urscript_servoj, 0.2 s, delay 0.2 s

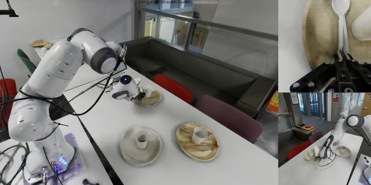R joints -9 43 24 -126 23 200 104, 630 129 23, 50 19 -85, 76 -57 32, 6. Camera 100 -523 765, 48 61 -63, 80 -60 3
servoj([-0.1566, 0.7489, 0.4189, -2.1961, 0.3939, 3.4952, 1.8105])
rq_move(238)

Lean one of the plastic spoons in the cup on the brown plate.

servoj([-0.1540, 0.7214, 0.4194, -2.2099, 0.4028, 3.4820, 1.8133])
rq_move(255)
